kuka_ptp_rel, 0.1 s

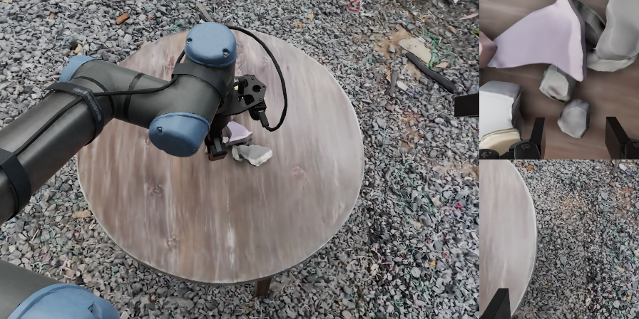R joints -71 -54 -112 -77 82 16, 374 -383 855, 48 1 -88, 0 -100 -1, 88. L joints -110 -104 -104 -62 90 54, 468 16 569, 0 0 -100, -97 -26 0, 44. Camera 15 18 1409, 45 -6 -89, -3 -100 6

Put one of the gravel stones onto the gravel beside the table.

L: PTP_REL {A1 0.12, A2 -0.15, A3 0.17, A4 -0.02, A5 0.00, A6 0.11}
